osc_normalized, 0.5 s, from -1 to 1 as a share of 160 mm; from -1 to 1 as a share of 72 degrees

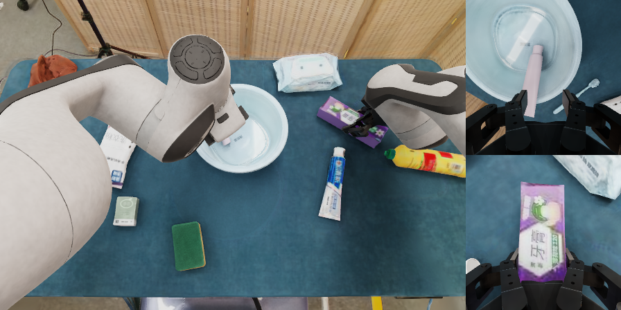R 635 -361 33, 21 35 -91, 82 -56 -2, 50. L 564 36 188, 28 5 -96, -59 79 -13, 46. Camera 215 -31 826, 37 1 -93, 2 -100 0

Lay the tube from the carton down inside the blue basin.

[0.000, 0.001, -0.002, -0.006, 0.002, 0.002, 0.53, -0.003, -0.311, -0.365, 0.131, -0.009, -0.062, -0.08]
